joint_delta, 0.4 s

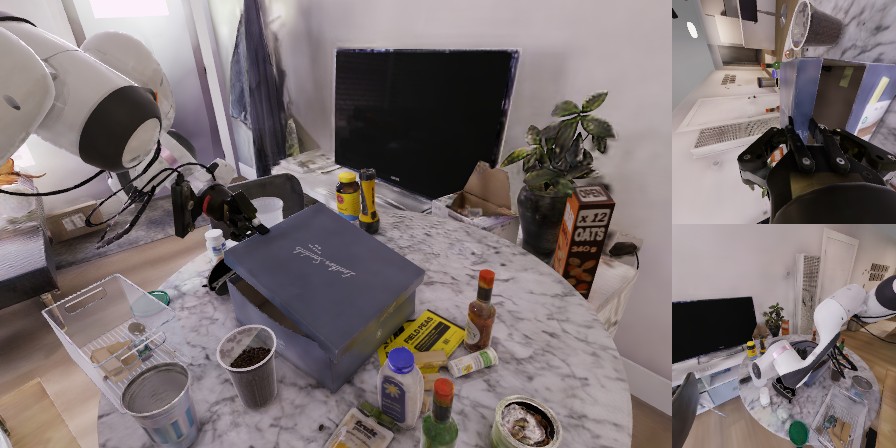R joints 10 61 41 -80 -79 63 62, 569 162 191, 5 -94 -35, 1 35 -94, 31. Camera 160 -420 578, 66 59 -47, 64 -77 -7

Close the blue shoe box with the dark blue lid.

R559569465591478469477469
